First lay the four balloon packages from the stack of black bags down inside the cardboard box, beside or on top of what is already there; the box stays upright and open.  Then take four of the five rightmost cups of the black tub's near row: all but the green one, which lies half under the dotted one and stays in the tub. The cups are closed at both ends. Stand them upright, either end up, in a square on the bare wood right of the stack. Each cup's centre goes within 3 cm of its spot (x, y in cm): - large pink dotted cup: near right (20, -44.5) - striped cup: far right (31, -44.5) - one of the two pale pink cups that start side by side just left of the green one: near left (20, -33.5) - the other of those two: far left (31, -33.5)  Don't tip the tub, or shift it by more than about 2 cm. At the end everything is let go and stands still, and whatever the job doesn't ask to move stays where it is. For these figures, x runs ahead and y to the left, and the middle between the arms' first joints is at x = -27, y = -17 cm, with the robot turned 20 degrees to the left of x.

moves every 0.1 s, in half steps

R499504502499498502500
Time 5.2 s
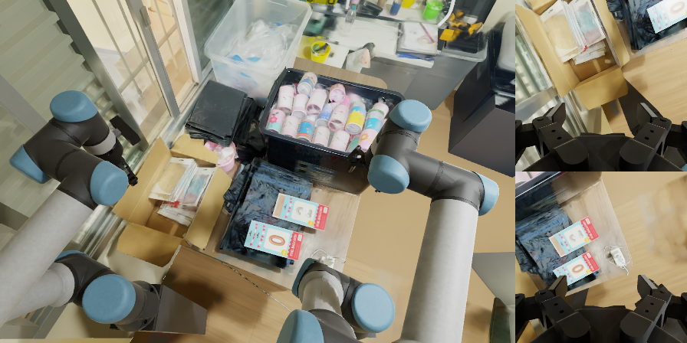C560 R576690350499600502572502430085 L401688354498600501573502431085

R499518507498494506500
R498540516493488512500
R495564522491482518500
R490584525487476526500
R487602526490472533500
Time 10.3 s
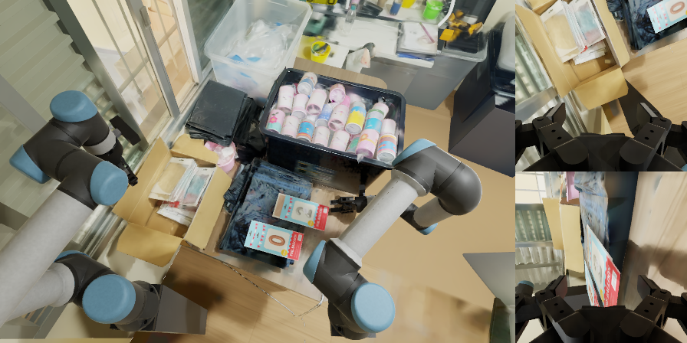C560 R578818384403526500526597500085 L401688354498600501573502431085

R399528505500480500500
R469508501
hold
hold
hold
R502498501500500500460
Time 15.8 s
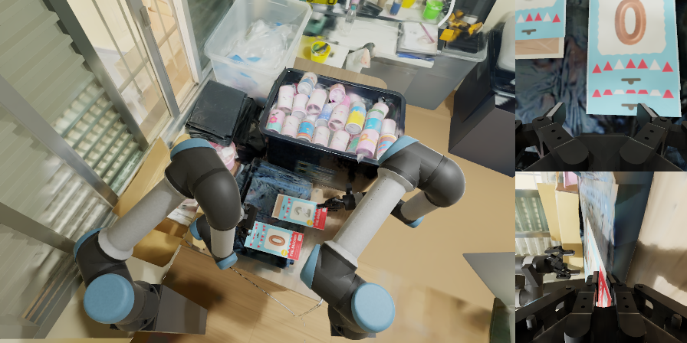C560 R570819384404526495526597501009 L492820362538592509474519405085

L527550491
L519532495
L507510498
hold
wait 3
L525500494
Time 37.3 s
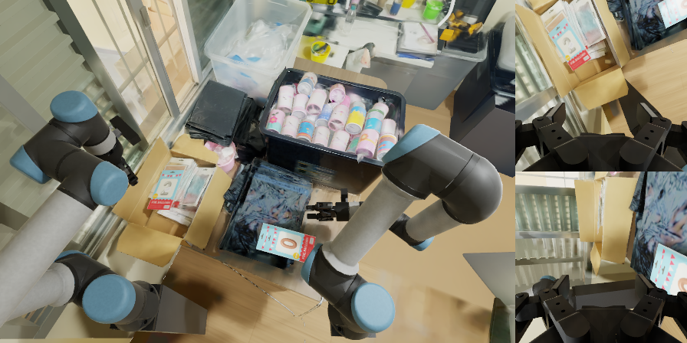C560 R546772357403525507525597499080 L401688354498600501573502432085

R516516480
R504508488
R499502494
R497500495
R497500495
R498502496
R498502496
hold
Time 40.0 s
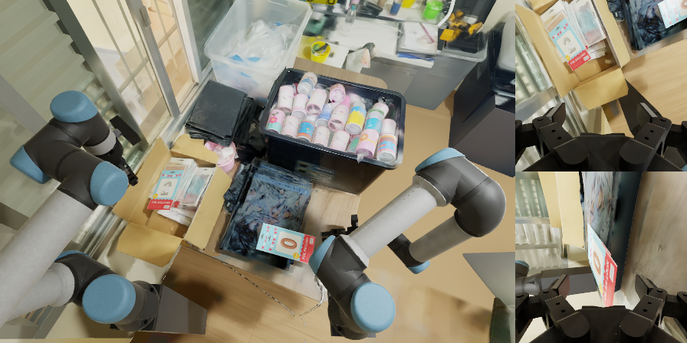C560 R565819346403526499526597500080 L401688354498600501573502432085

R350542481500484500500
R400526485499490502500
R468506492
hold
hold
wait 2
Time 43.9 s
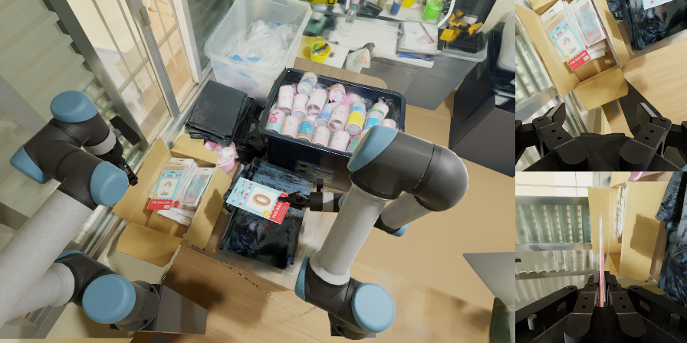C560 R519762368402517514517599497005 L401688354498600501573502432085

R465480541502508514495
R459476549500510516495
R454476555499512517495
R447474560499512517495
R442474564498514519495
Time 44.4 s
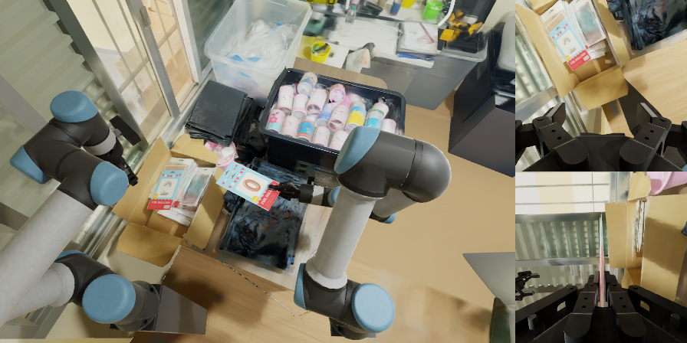C560 R509757380403505522504600496005 L401688354498600501573502432085

R436474569498516519495
R430476572495518519495
R427478573494518518495
R423484575491520518495
R419488574491522518495
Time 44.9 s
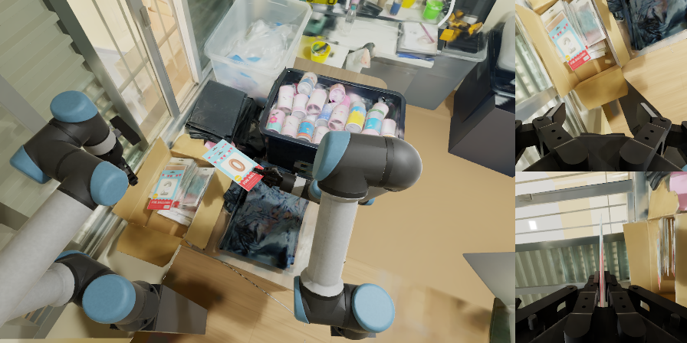C560 R493751396407492536488599492005 L401688354498600501573502432085

R414496570490524515495
R411500567487526513495
R409508563487526510495
R407516557485526509495
R406524548486526504495
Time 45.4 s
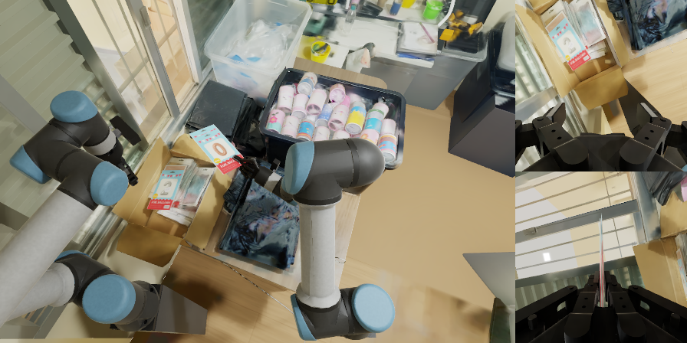C560 R472752411418488556477596486005 L401688354498600501573502432085

R405530540484528500495
R405536530486528499495
R407542518485528496495
R408546507487528494495
R411546496487528490495
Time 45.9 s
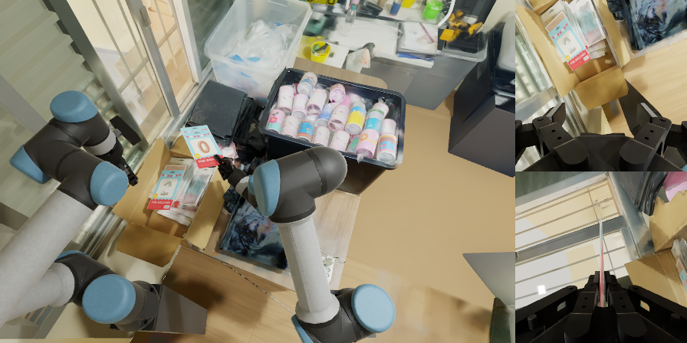C560 R451761416432498574476595480005 L401688354498600501573502432085

R416548484487528487495
R421548474488526486495
R429548464490526484495
R435546456491524483495
R441542449493524479495
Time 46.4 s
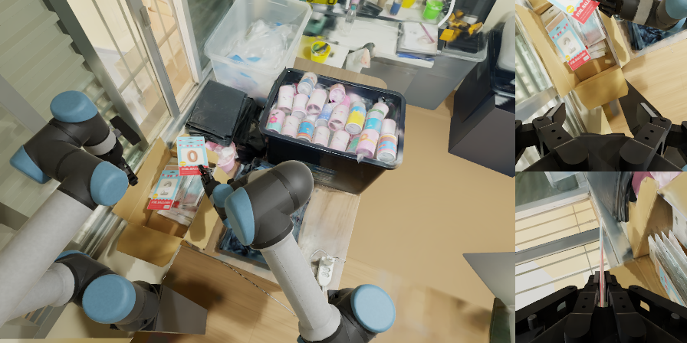C560 R435771409450512586483596477005 L401688354498600501573502432085

R446538442495522481495
R453532437498520480495
R458528437498518480495
R467522436498518480495
R471518436499516482495
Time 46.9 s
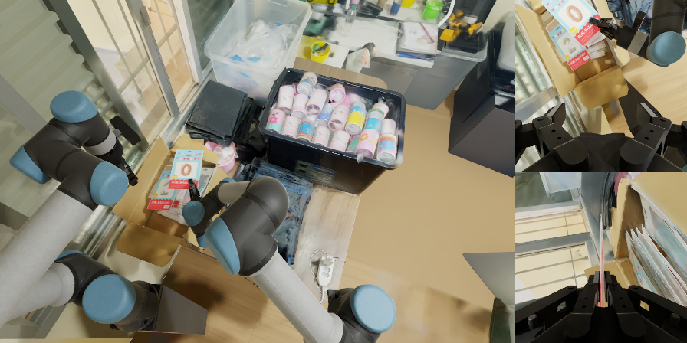C560 R426777395466520592494597476005 L401688354498600501573502432085

R477514439501514483495
R479512443502512484495
R485508448503512487495
R488506454501510488495
R491504463500506490495
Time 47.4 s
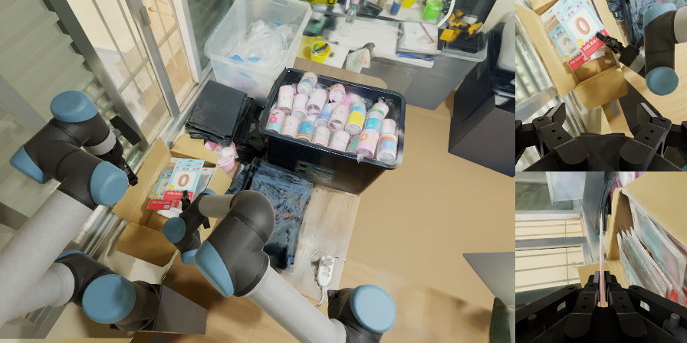C560 R422778383477522595503597478005 L401688354498600501573502432085

R493504474501504493495
R495504483
R498504493
R497504498
hold
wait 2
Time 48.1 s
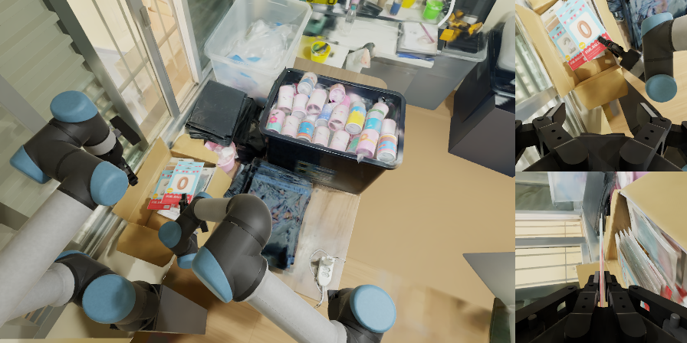C560 R421779380479523595505597478005 L401688354498600501573502432085

hold
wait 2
R495508506500504500495
R481528518498510499495
R466552530497518500495
R461564533497522500495
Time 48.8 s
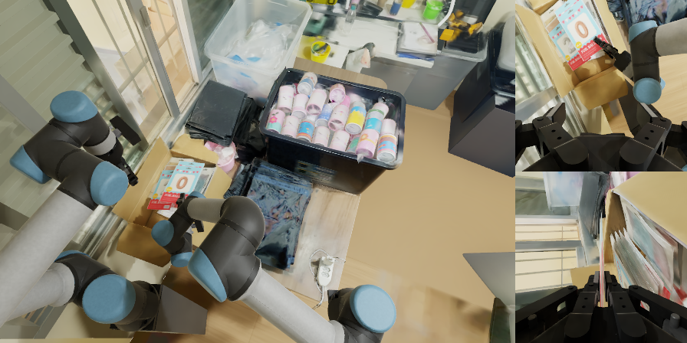C560 R417785383486524596503597477005 L401688354498600501573502432085

R468562528497522500495
R479544517498516499495
R491522505500508500495
R498506499
hold
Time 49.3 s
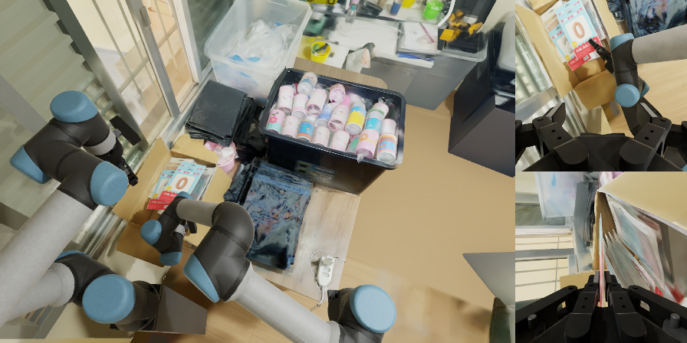C560 R414792386495524597501597476005 L401688354498600501573502432085

hold
hold
R502514501488500499540
R500526503476500499540
R499534504470500499540
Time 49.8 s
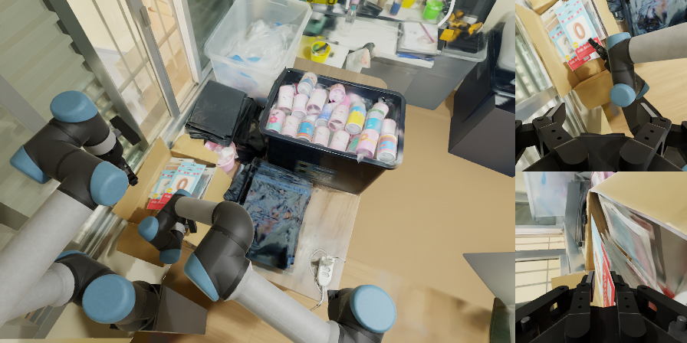C560 R414795386495533594502594467026 L401688354498600501573502432085

R499534504473500499540
R499534504478500498540
R501534506478500498528
R502528504483500499515
R502528504482500501500
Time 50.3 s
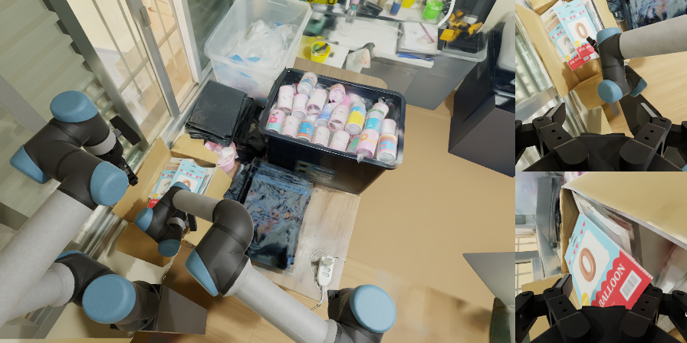C560 R414802386496549587503587451073 L401688354498600501573502432085

R500532503482500501500
R499536504480500500500
R500532503483500499500
R500530503481500498500
R500532500478500498500
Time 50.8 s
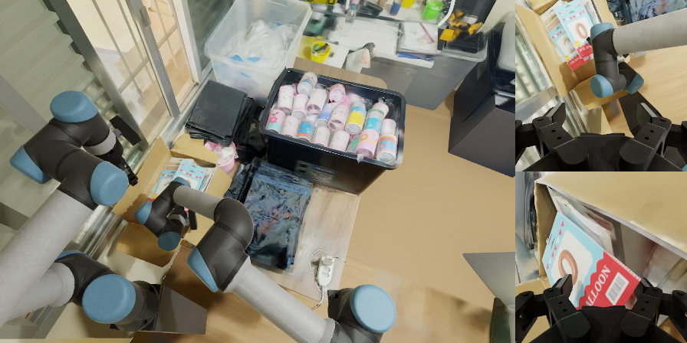C560 R413809386496561579504579439073 L401688354498600501573502432085

R500534500477500500500
R499522489479500501500
R497510478479500501500
R496504476483500499500
R494474462486500499500
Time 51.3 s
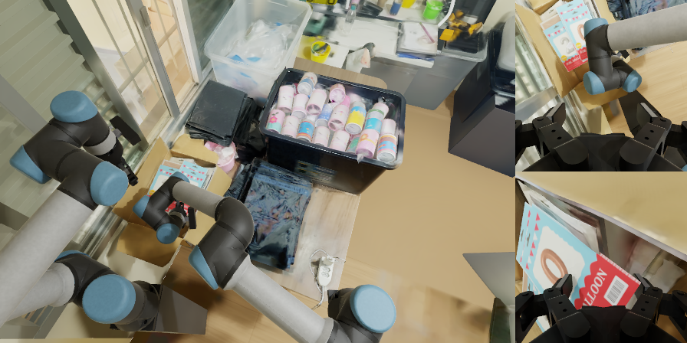C560 R413812383496573568505568427073 L401688354498600501573502432085

R491444447488500499500
R491402444497500500500
R491384457509500502500
R506384477518486506500
R518394486519472508500
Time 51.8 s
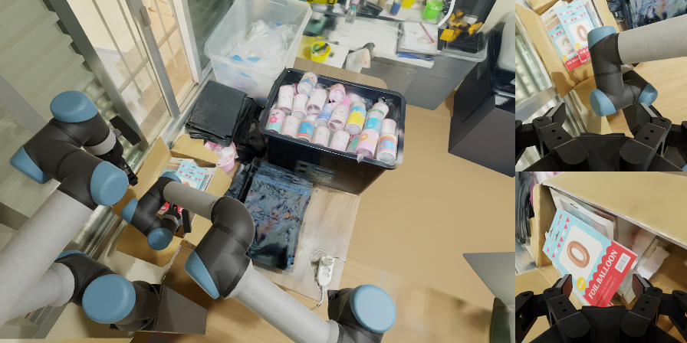C560 R413791373492571570507571430073 L401688354498600501573502432085

R543394488518460509500
R555388485518460509500
R568384482518458509500
R566386484518458509500
R568386482518458509500
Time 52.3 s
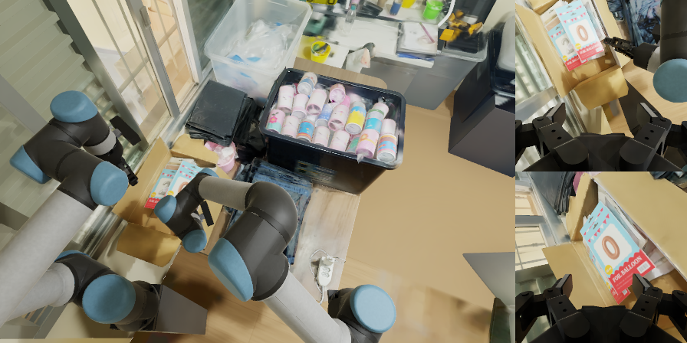C560 R426768369464559572523580445073 L401688354498600501573502432085

R568386482518460509500
R569386483518460509500
R569386483518460509500
R570386482518460509500
R569386480518460509500
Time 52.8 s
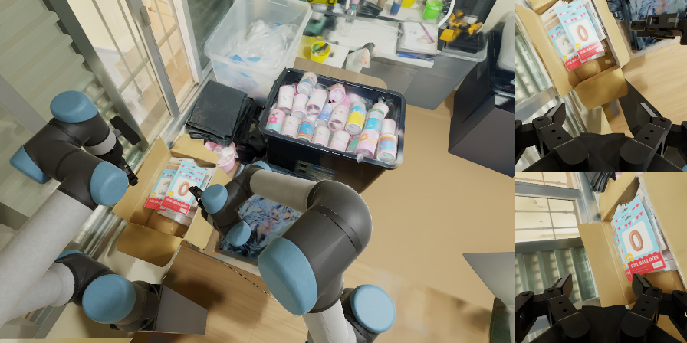C560 R442743364438547563531588466073 L401688354498600501573502432085

R544426489512474507500
R518466496506488505500
hold
hold
hold
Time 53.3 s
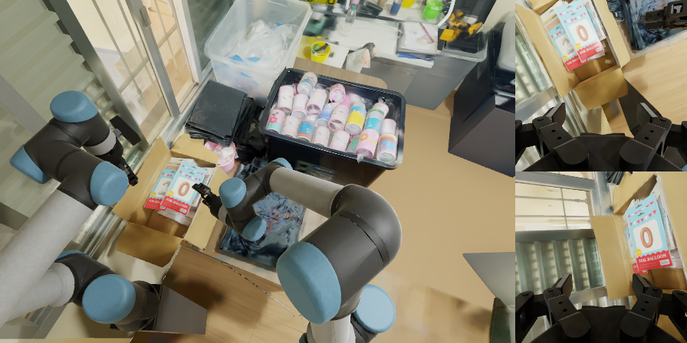C560 R445736363432542560532591472073 L401688354498600501573502432085

hold
R500496503
R497488510502500504500
R493474522503498512500
R487460536507494521500
R486446547507492526500
R488434554511488529500
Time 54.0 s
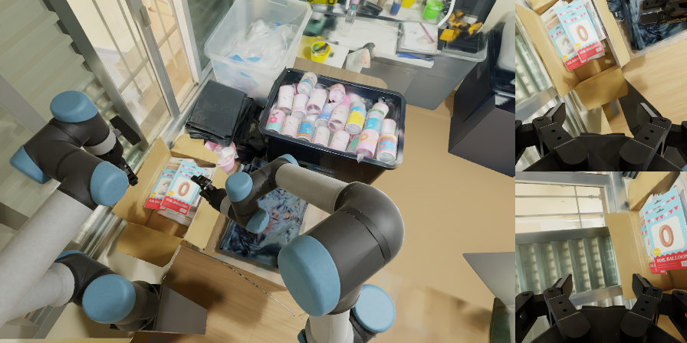C560 R443730370425531558521595476073 L401688354498600501573502432085

R493422561512486533500
R499410563517482534500
R508402565521480535500
R519398563526478531500
R531398558529476528500
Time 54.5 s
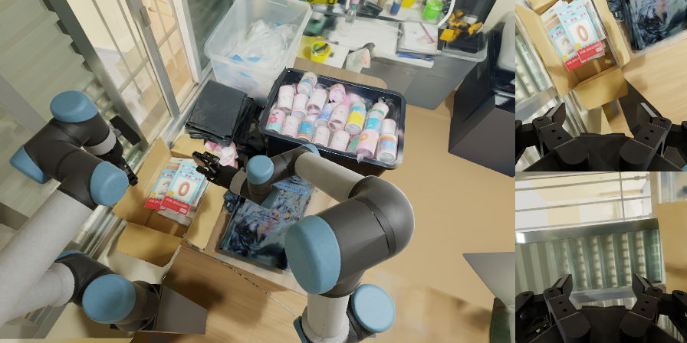C560 R444712382413505550500599490073 L401688354498600501573502432085

R544402550531472522500
R558410543533470516500
R570424537537468508500
R578440531537470501500
R587458525539470493500
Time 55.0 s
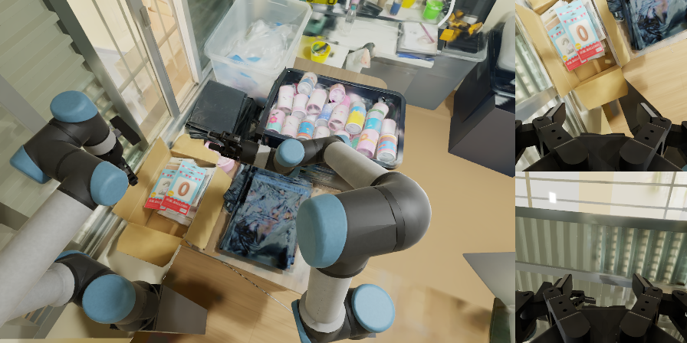C560 R459693392404485524489598517073 L401688354498600501573502432085

R597478523538474484500
R605496525537476476500
R613512525534480470500
R617526529533484465500
R623538531528488461500
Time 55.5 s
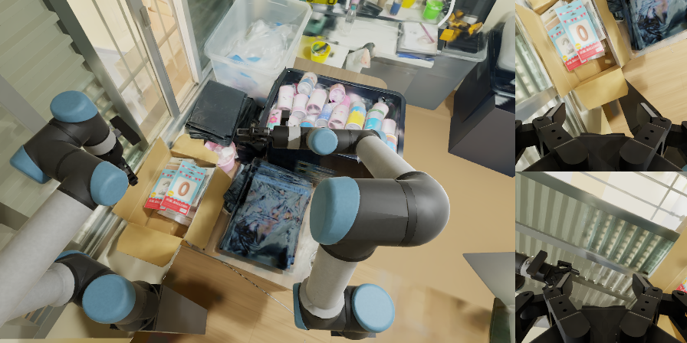C560 R484696397400502504504591542073 L401688354498600501573502432085

R627546536526494457500
R630548539522498456500
R628548538519502456500
R624546537515502458500
R616540533513506461500
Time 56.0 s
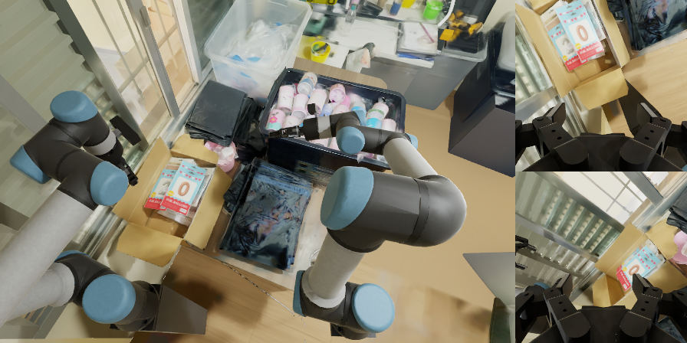C560 R513708405406535506532577555073 L401688354498600501573502432085

R603534531510506467500
R587526525508506473500
R565518518505504481500
R541510512504504488500
R518502506502502494500
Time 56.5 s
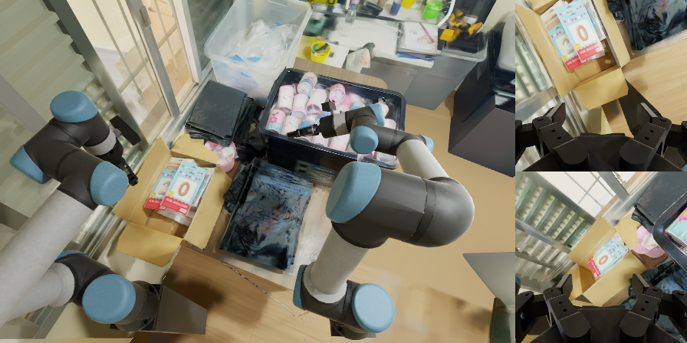C560 R528713409414550511547568557073 L401688354498600501573502432085

R505498504
R502496501
R500496503
R500496503
hold
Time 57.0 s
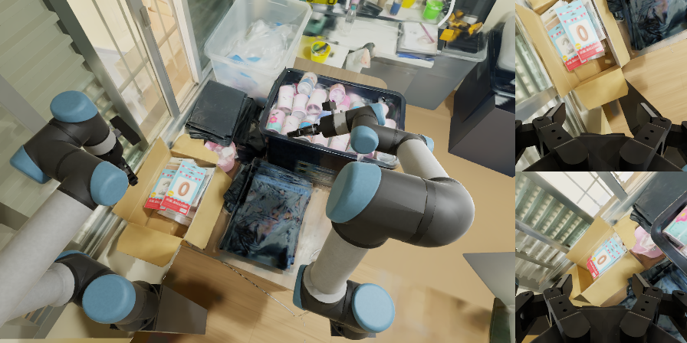C560 R529713410414550512547567557073 L401688354498600501573502432085

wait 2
R503502500
R507514501495502493500
R514530501488504483500
R526548503481506472500
R538560507478510467500
R550568514475514460500
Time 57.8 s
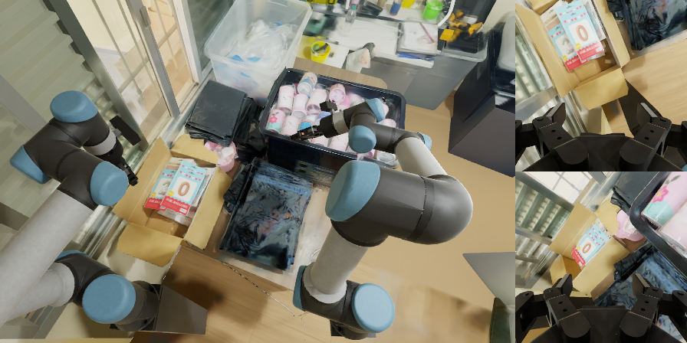C560 R535721411425566509561563547073 L401688354498600501573502432085

R562572521475522455500
R576570529475528447500
R588566537479536445500
R598556544483542444500
R602544548489548446500
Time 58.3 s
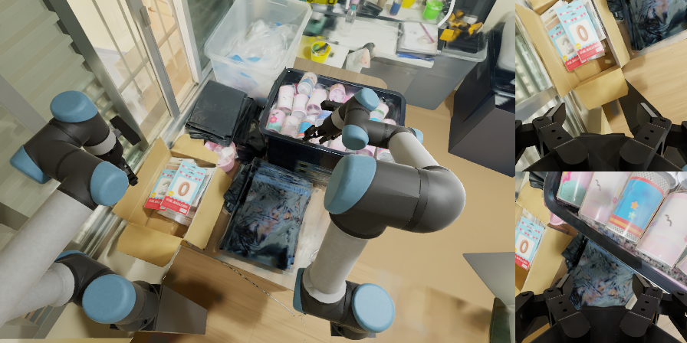C560 R554735418461592511592536518073 L401688354498600501573502432085

R604530552494552447500
R602518552501554450500
R597506551506554454500
R589496545511550460500
R576490539512546466500
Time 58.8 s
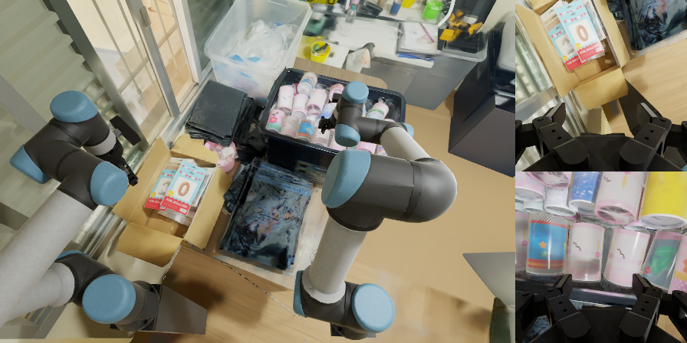C560 R576736430504598521597501477073 L401688354498600501573502432085

R562488531513538474500
R545490523510528480500
R527494514506516489500
R511500506502508494500
R500504503
